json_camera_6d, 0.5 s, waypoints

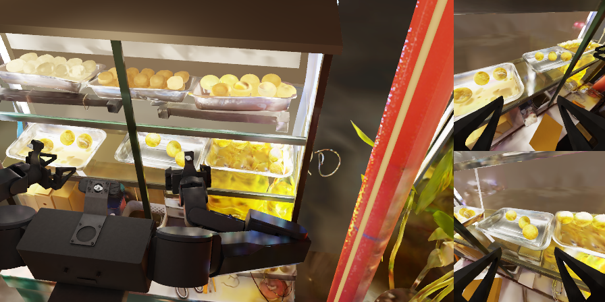R -127 55 1312, -21 -44 88, 98 -8 19, 89. L -500 40 1291, 56 -26 78, 80 41 -44, 89. Camera 1036, 0 -73 -69
{"right": {"position": [-0.127, 0.055, 1.312], "rotation": [0.017, -0.897, -0.442, 0.978, -0.077, 0.195], "gripper": 0.089}, "left": {"position": [-0.500, 0.040, 1.291], "rotation": [0.207, -0.874, -0.440, 0.800, 0.410, -0.437], "gripper": 0.089}}

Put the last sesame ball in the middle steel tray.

{"right": {"position": [-0.122, 0.057, 1.304], "rotation": [0.023, -0.893, -0.449, 0.979, -0.072, 0.193], "gripper": 0.090}, "left": {"position": [-0.501, 0.040, 1.291], "rotation": [0.207, -0.874, -0.440, 0.801, 0.409, -0.437], "gripper": 0.090}}
